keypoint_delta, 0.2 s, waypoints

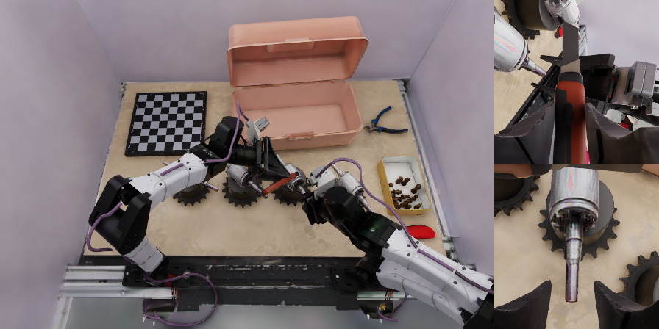R 164 870 335, -40 60 70, 86 -1 50, 44. L 77 779 384, 93 37 1, 37 -92 -12, 31. Camera 977, -2 88 47, 100 3 0

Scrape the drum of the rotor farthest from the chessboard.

R536463471488501485483502494 L529482502488533495510476488
